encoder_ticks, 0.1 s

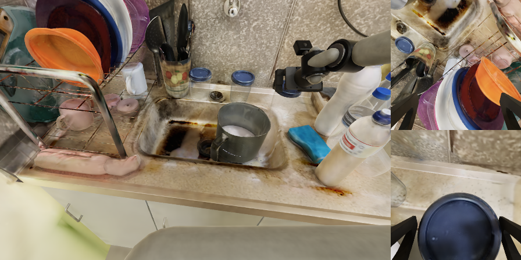R joints -95 35 -112 -68 127 11 10, 616 -258 109, 68 0 -74, 0 -100 1, 89. L joints -131 54 -95 -74 24 -47 -83, 439 203 414, 28 -1 -96, -51 85 -16, 89. Torso joints 602. Base. Camera 65 60 462, 70 -2 -72, -1 -100 1
968,2445,772,1272,3496,2170,2165,89,563,2661,963,1206,2322,1511,1102,89,602,0,0,2048

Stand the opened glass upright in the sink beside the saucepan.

968,2445,772,1272,3496,2170,2164,87,563,2661,963,1206,2322,1511,1102,90,602,0,0,2048
